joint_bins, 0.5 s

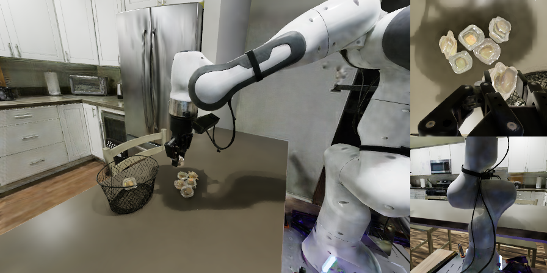R joints 19 -5 -6 -125 -2 125 14, 524 123 125, 9 -1 -100, -4 100 -1, 35. Camera 223 559 408, 40 -85 -34, -89 -44 7

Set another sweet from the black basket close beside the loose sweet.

121 107 121 93 123 143 118 101
